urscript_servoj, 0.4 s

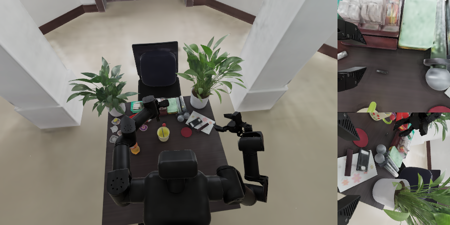R joints 7 -35 -26 -126 -12 57 59, 478 -332 217, 63 52 -58, 63 -77 0, 108. L joints -79 10 -96 -44 19 42 -54, 616 97 52, 16 -6 -99, -97 -20 -14, 50. Camera -106 32 1323, 51 -2 -86, -4 -100 0
servoj([0.1249, -0.6124, -0.4511, -2.2049, -0.2042, 0.9887, 1.0319]) # right
rq_move(0) # right
servoj([-1.3830, 0.1755, -1.6693, -0.7629, 0.3341, 0.7363, -0.9509]) # left
rq_move(136) # left

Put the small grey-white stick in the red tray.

servoj([-1.3471, 0.1351, -1.6658, -0.6241, 0.2406, 0.7419, -1.0580]) # left
rq_move(138) # left
